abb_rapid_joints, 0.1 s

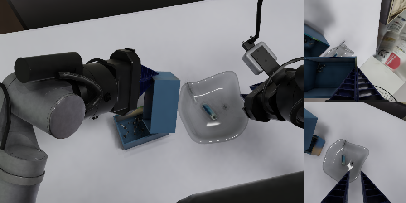R joints -9 -43 9 -134 -41 86 -79, 351 -211 140, 47 24 -85, 46 -89 0, 26. L joints -30 17 -15 -103 50 76 -5, 420 -28 160, 32 -64 -70, 78 -25 58, 3. Camera 142 36 872, 30 -7 -95, -21 -98 0
T_ROB_R: MoveAbsJ [-8.9,-42.6,8.7,-133.8,-40.6,86.3,-78.9], vmax, fine, tool0;
T_ROB_R: g_MoveTo 25.7;
T_ROB_L: MoveAbsJ [-30.1,17.3,-15.3,-103.2,49.9,76.0,-5.3], vmax, fine, tool0;
T_ROB_L: g_MoveTo 3.3;

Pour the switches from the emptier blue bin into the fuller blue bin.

T_ROB_R: g_MoveTo 26.0;
T_ROB_L: MoveAbsJ [-31.3,17.8,-16.8,-101.6,51.0,74.2,-7.1], vmax, fine, tool0;
T_ROB_L: g_MoveTo 0.0;
